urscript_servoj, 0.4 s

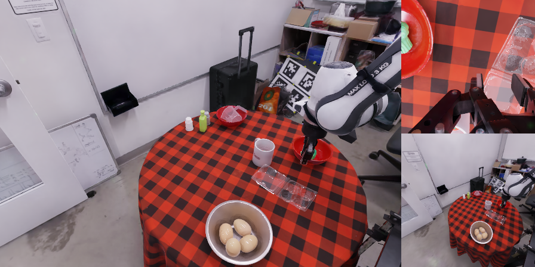R joints -25 24 7 -135 -7 158 -36, 486 -144 143, -1 2 -100, -40 92 2, 40. Camera 313 486 719, 59 -50 -63, -67 -74 -4
servoj([-0.4432, 0.4113, 0.1200, -2.3512, -0.1173, 2.7493, -0.6266])
rq_move(139)

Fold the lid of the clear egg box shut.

servoj([-0.2149, 0.4144, 0.0371, -2.4370, -0.0828, 2.8539, -0.1549])
rq_move(152)
